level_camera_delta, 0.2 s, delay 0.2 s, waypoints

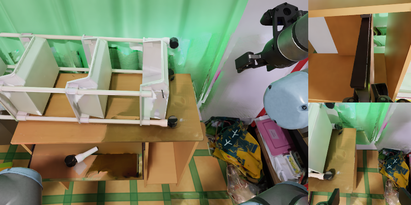R 309 436 460, -4 89 46, 100 -1 10, 88. L -461 953 292, 58 18 80, 10 -98 15, 21. Camera 847, 4 80 60, 100 -4 0

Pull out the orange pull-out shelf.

L503500438500500500479
